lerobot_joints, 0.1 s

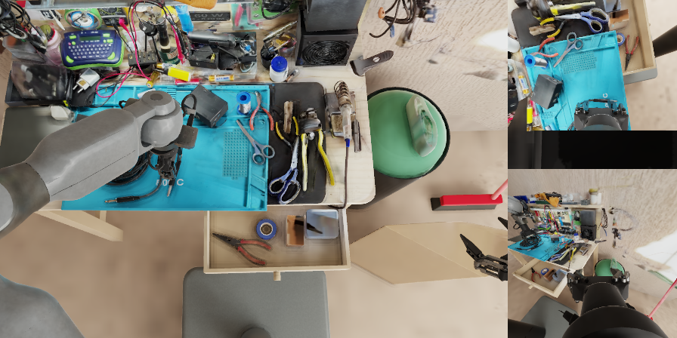R joints 41 -55 -64 123 56 -32 -51, 295 -460 208, 76 30 -58, 37 -93 1, 89. L joints 125 60 -72 -90 -39 26 55, 494 191 57, 0 1 -100, -98 22 0, 61. Camera 180 7 1074, 28 -1 -96, -3 -100 0
{"right_j1.pos": 40.7, "right_j2.pos": -54.7, "right_j3.pos": -64.2, "right_j4.pos": 123.1, "right_j5.pos": 55.9, "right_j6.pos": -31.9, "right_j7.pos": -50.9, "right_grip.pos": 100, "left_j1.pos": 124.7, "left_j2.pos": 59.7, "left_j3.pos": -71.6, "left_j4.pos": -90.0, "left_j5.pos": -39.3, "left_j6.pos": 25.8, "left_j7.pos": 55.3, "left_grip.pos": 68}

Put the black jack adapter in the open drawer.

{"right_j1.pos": 40.7, "right_j2.pos": -54.7, "right_j3.pos": -64.2, "right_j4.pos": 123.1, "right_j5.pos": 55.9, "right_j6.pos": -31.9, "right_j7.pos": -50.9, "right_grip.pos": 100, "left_j1.pos": 124.4, "left_j2.pos": 59.8, "left_j3.pos": -71.6, "left_j4.pos": -90.0, "left_j5.pos": -39.7, "left_j6.pos": 25.8, "left_j7.pos": 55.3, "left_grip.pos": 22}
